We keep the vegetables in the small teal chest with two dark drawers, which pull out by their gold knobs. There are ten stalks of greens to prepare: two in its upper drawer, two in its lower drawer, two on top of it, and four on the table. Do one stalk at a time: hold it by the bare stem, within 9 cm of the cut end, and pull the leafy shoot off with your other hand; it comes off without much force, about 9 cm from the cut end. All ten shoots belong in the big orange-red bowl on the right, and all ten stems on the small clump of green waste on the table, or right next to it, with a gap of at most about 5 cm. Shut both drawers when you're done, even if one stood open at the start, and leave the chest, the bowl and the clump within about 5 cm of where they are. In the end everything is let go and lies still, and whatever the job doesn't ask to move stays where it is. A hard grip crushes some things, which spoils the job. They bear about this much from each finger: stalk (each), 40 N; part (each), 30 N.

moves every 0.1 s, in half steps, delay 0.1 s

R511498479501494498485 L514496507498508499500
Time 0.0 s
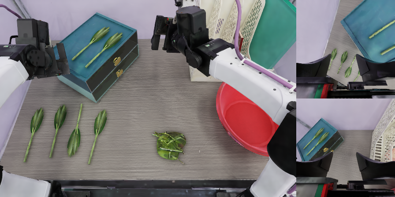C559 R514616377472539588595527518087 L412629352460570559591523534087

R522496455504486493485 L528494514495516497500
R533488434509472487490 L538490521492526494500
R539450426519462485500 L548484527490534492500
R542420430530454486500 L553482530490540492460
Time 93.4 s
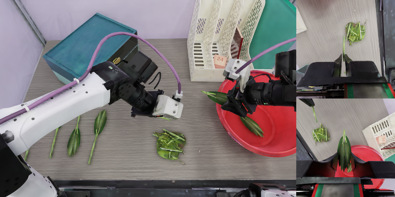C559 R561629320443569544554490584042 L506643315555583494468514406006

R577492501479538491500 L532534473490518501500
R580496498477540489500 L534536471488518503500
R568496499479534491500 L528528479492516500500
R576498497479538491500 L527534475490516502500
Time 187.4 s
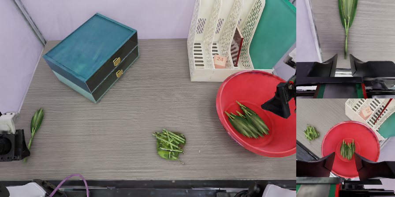C559 R592625320453567557578502562071 L382673294499591542600500503040

L516524500
L516518500
L514512499
L516512498
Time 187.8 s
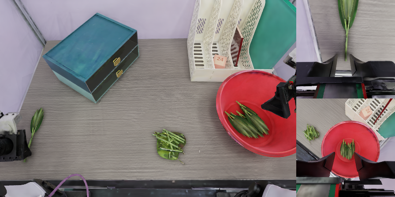C559 R592625320453567557578502562071 L382675295498591542600500503040

L517512496
L517512496
L515510494
L510506498
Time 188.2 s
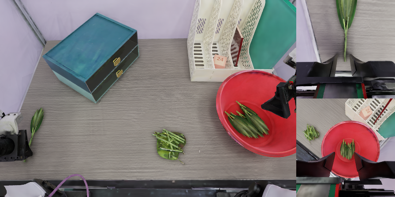C559 R592625320453567557578502562071 L383675295499591542600500502040

L510506498
L507506496
L507506496
L507506496
L507506496
L507506496
L507506496
L507506496
L507506496
L507506496
L507504496500502498492
L507504496500502498492
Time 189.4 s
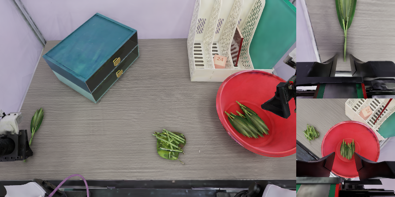C559 R592625320453567557578502562071 L383675295499591542600500502039

L507504496500502498484
L505502495500502498484
L505502495498502499484
L504502493498502500486
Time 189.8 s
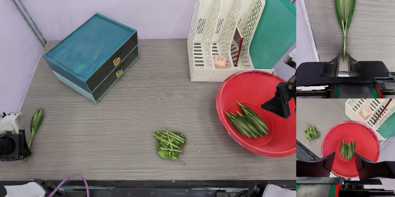C559 R592625320453567557578502562071 L384675295500591543600499502019

L502502493498500500489
L502504493498500500494
L498502492
L498502492
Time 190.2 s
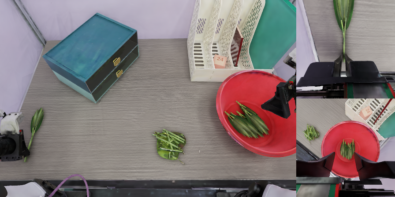C559 R592625320453567557578502562071 L384675295501590543600499501006

L498504492
R487496497502494500500 L498492492496500501506
R472492497504490499500 L498480492
R455486495508482498500 L500452494499508502500
R440480492512476497500 L502426493499514504500
R436474491516472496500 L514402499504526507500
R436472491516472498500 L524390506509534510500
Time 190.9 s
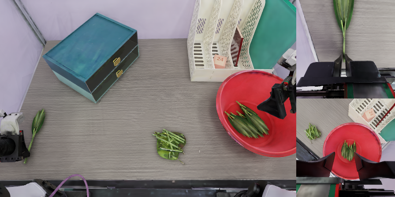C559 R586625319450567554573499569071 L386670294502591541600498498006

R444474491515476500500 L536400505508536508500
R444476491513476503500 L561416503507538504500
R440476490513476503500 L575426502509540502500
R440474490513476503500 L577434503509538502500
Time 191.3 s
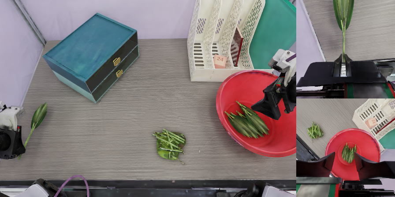C559 R580623319446566552566494575071 L392659294505590542598503480006

R437474489514476505500 L581436504511538503500
R440472490516476504500 L584440506511536503500
R444474489514476505500 L580444505511534503500
R442474492516476504500 L581448504511532503500
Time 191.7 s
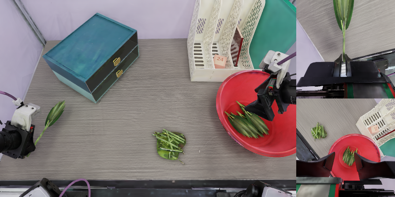C559 R573621318441564549558491581071 L405653295512589544591508459006

R440472492516474504500 L583450502509530502500
R442472492516476504500 L579454501509528502500
R443470494517476504500 L577452501509526504500
R443470496517476504500 L574450506510522506500
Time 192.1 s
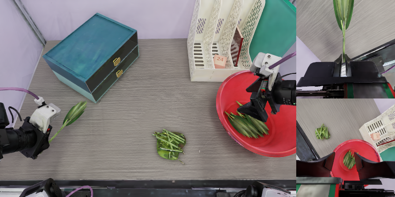C559 R567620317437563546551489585071 L418650295520588543582509443006

R446470497517476504500 L569450512510520506500
R443470496517476504500 L568448518512520505500
R446470497517476504500 L566446525514518505500
R446468497519476503500 L563446528514516505500
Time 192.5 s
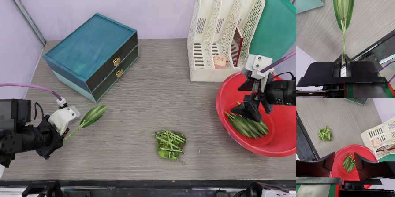C559 R560618316433562541541485590071 L432646295526588539567512427006

R446468497519476503500 L566446539516518504500
R446468497519476503500 L568444549519518503500
R448468497519478503500 L567444553521518501500
R448468499519478503500 L571442561523520500500
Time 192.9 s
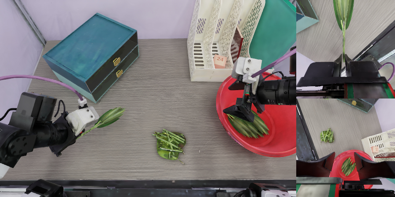C559 R554617315430561537533481593071 L442644296529589535555515418006

R448468499519478503500 L574440566522520499500
R451470500517478504500 L572440566522522499500
R451472502517480504500 L577440569522524497500
R453474503517480504500 L579442569522528497500
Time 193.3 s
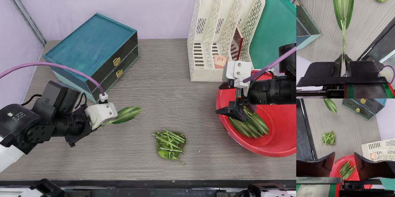C559 R547616314426559532522477595071 L454640302531589532541518411006

R456474505517482504500 L579440567524528496500
R458478506517484502500 L583440568524532496500
R459482508515484502500 L585438565524534496500
R463486507513486503500 L578440563522532497500
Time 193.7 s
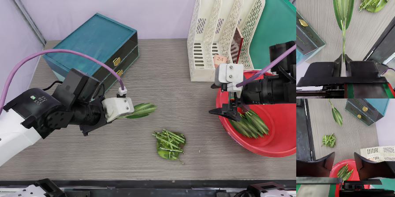C559 R542615314423557529515473595071 L464638308534589530528521406006

R464492511511492501500 L582442562522534497500
R464496513509496502500 L581442560520536497500
R470496512507498502500 L566448549517528496500
R474500513 L563448544517528494500
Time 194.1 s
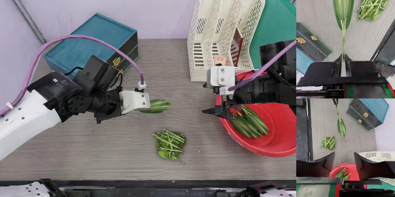C559 R536615314421556526509469595071 L476634316537589528511526404006

R479502516 L554452536515526494500
R479504514 L551452532513522493500
R481506513 L549456529511522493500
R483504513 L541460523509518494500
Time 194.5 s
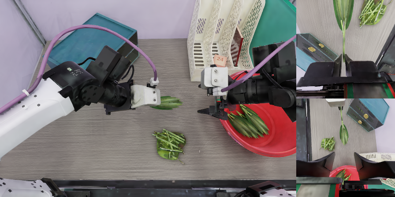C559 R534616315421556526510469594071 L482632320539588527502529404006

R484502512 L536460520509518494500
R484500512 L533462516509516494500
R486500512 L528462514507514494500
R486500510 L526464514507512494500
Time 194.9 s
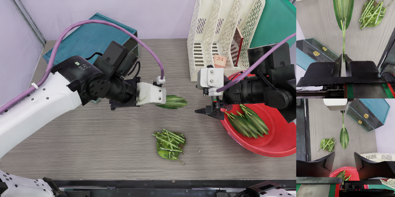C559 R533618316421556527510469594071 L486631322540588526496530405006

R486500510 L527462516507512494500
R486500510 L527464516507512494500
R486500510 L524464513506510492500
R489498507 L519466510504508493500
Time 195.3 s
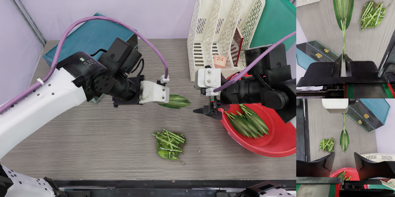C559 R532619317422556527510468594071 L489630324541588525491531405006

R489496507 L516468506504506493500
R491494506 L514466507504506493500
R491494504 L512468507506504492500
R491494504 L512468505506504492500
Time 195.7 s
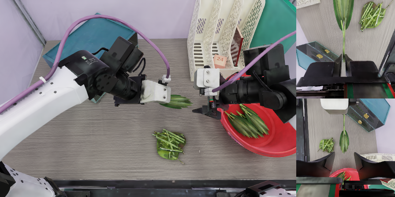C559 R531619317421556527510468594071 L489630324541588524490530405006

R493494504 L512468507506504492500
R497496503 L512470505504504493500
L507478504505502495500
L502490500
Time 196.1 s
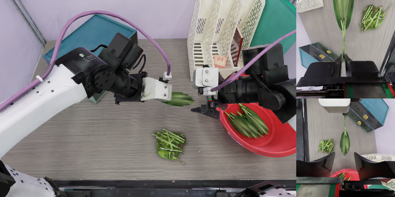C559 R531618317421555528511468594071 L490627325544586526490533406006

hold
hold
R491512506
R484524512
R480534517
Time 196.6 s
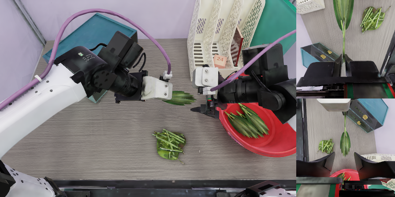C559 R530619318421555528511467594071 L491626325544586526490533406006

R481538521
R483530523
R483524523
R485520522
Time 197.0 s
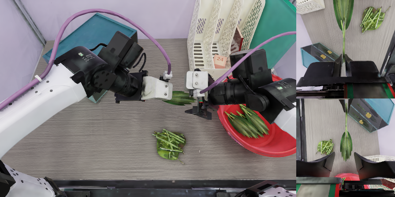C559 R527626320421556527510469595071 L491626325544586526490533406006

R486520520
R490518519
R490518517
R493510512504502501494
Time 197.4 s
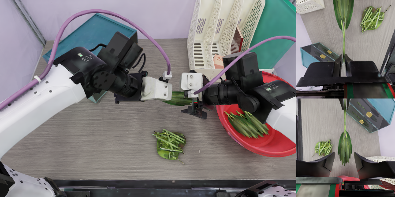C559 R525630322421555527511469594071 L491626325544586526490533406006

R496504507504502501494
R499498504502502501488
R499496504502502501488
R501496504502500500488
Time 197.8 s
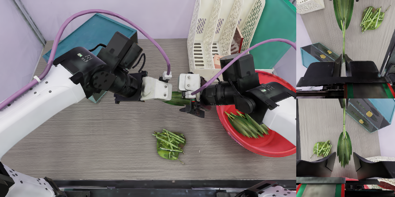C559 R524631323421555528511468594061 L491626325544586526490533406006

R500496502502500500488
R500498502502500500488
R500498502502500500488
R500498502502500500488
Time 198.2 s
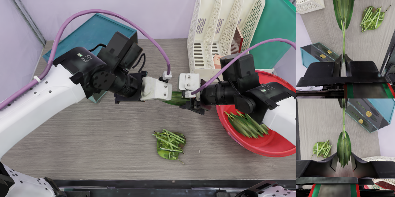C559 R524631323422555528511468594045 L490626325544586526490533406006

R500498500502500500488
R500496500502500500488
R500498500502500500494
R500498500500500500494
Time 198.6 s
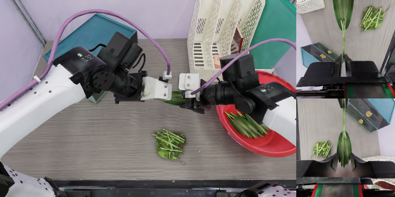C559 R524631323422555529512468594043 L490626325544586526490534406006

R510498499500500500494
R518498498500500500504
R524498498
R528496495
R531498492
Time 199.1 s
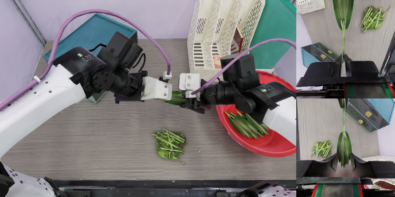C559 R525631323421555529511467594043 L491626325544586526490534407006

R527500491 L496504499
R526500489 L493504498
R528502489 L491506498
R528502489 L493504498
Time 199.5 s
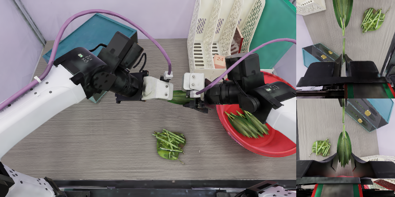C559 R528630324422555529512467593043 L491626325545585526489534407006

R519502487
R511502485
R506502484497494503500
R504500484497494503500
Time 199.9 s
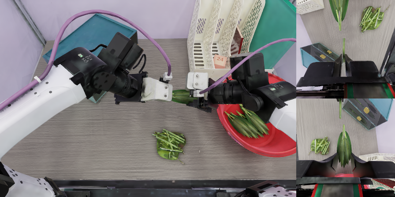C559 R530630324423555531513466593043 L491626324544586525489533406006

R504500484497496503500
R504500483495496503500
R502500485495496503500
R501500489
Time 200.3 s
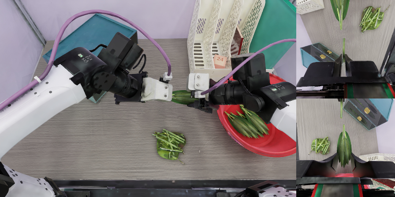C559 R531630323422555530512466593043 L491626324544586525489533406006

R499502494
hold
hold
hold
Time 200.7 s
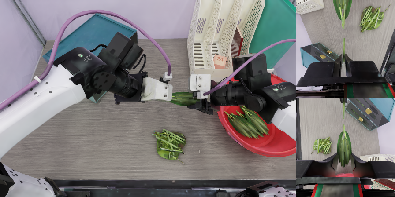C559 R531630322421555528511468594043 L491626324544586525489533406006

hold
R528500503496512499500 L511510493498502499500
R557500504489524499500 L519520485498504499500
R584500506483534498500 L529534474492510502500
R593498501481540499500 L538542464488516503500
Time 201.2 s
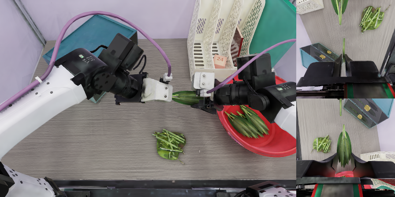C559 R535630323423556532516469594043 L491628324544587525488533406006

R573500496482532501500 L539534465488516501500
R573498496480534501500 L542548463484518502500
R578498497477536500500 L543558458481520505500
R568496499480532501500 L542554461481520505500
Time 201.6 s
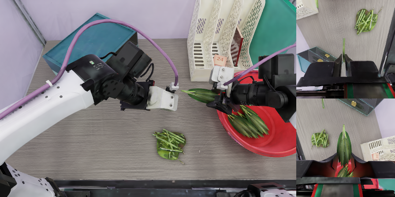C559 R548631323430559540533476592043 L495631319544588519482529406006

R573488502482534501500 L545556456481522505500
R578480507484536500500 L544554454480524503500
R570480509485534500500 L539546457482522502500
R577482510483536498500 L538548455480522503500
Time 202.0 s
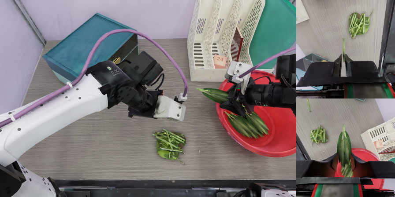C559 R562630323437562547550485585043 L501638314542590508473521406006

R580490507479538497500 L538550455480522503500
R576492508481534497500 L533544461482520502500
R582494508481538497500 L535544458482520502500
R586494507479538497500 L535542460482520502500
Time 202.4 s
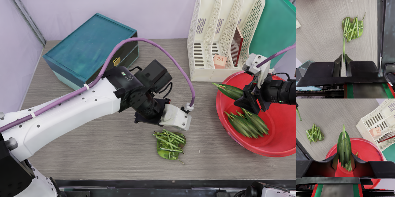C559 R572630324445565551562492578043 L505644309541591499466514407006

R578494507481534497500 L532536463484518502500
R586494507480538495500 L532538465484518502500
R588498505478538495500 L533534467485518500500
R580496505480536495500 L530526470487516499500
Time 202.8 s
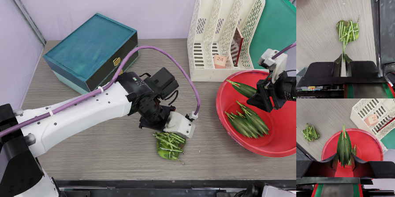C559 R582630324452569554573497568043 L507649306538592492460509409006

R584508506483528496500 L530526472487516499500
R583522502487520497500 L530524472487516499500
R583526502489516497500 L529524474487516499500
R575542504494510493500 L531526474487516499500
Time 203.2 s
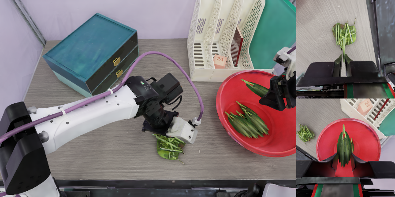C559 R594632324459573555582503557043 L509653303536592487456504410006

R562552507498502492500 L531526474487516497500
R548544509502498491500 L527520477489514497500
R537564507502498493500 L525522477489512497500
R526576506501498496500 L526524479491510496500
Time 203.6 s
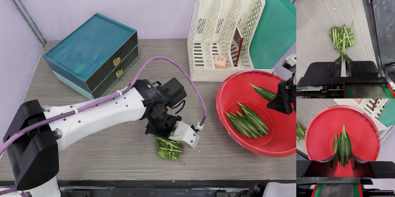C559 R602639324462575554584504554043 L511657301534592482452501412006

R518580506 L525530477493508496500
R517578510503498495500 L523534478493508498500
R518566514507498494500 L517538477491506498500
R518560514507498494500 L511542477490506501500
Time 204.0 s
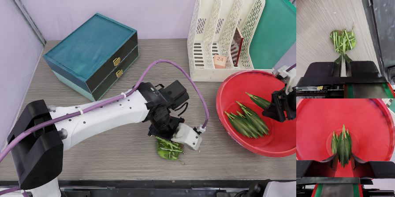C559 R603652322461576552583505555043 L515659301536592482450503414006

R516540515507500494500 L505538478490504502500
R514536515505500495500 L505536478490504502500
R512532514505500497500 L505532478490504502500
R509530512 L505530480490504502500
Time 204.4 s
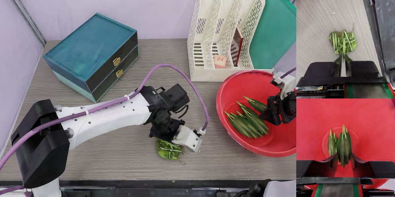C559 R605657323462575553583503555043 L515662300536592482450503414006

R508532506 L503532479490504502500
R508528506 L501532479490504502500
R508526506 L499530478490504502500
R506522507 L501526479490504502500
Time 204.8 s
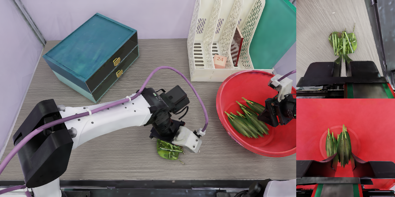C559 R605661323462575554584503555043 L515664300536592482450503414006

R506522507 L501526479490504502500
R506522507 L501528479490504502500
R505524505 L501530479490504502500
R503520503 L499528478490504502500
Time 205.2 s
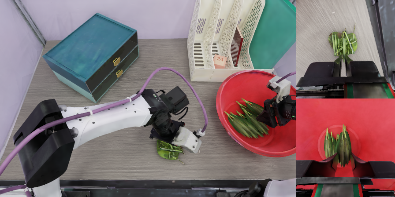C559 R605663323462575554584502555043 L515665300536591482450503414006

R503514505 L500524477490504502500
R503508505502498500518 L499520478490504502514
R503506505502498500518 L501516479490504502514
R503506503500500500515 L501516479490504502512
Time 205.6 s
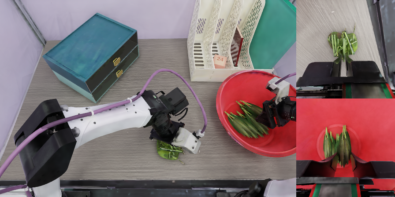C559 R605664323463575554583502555052 L515666300537591482450503414014

R503506503 L500516477490504502500
R503506503 L499514480491502504500
R503504503 L498510484493502504500
L496506491
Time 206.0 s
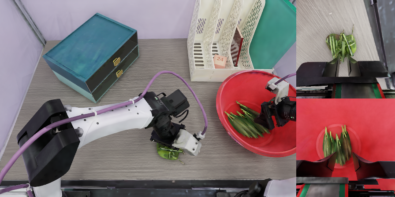C559 R605665324462575554583502555059 L516668299536591479448501414020

L495500497
L496498499
L496498499
hold
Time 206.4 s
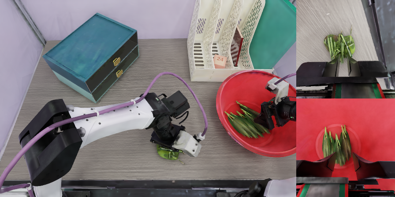C559 R606665324462575554583502555059 L515669297535591477448499415020

hold
L501498504
L503498503
L503498503
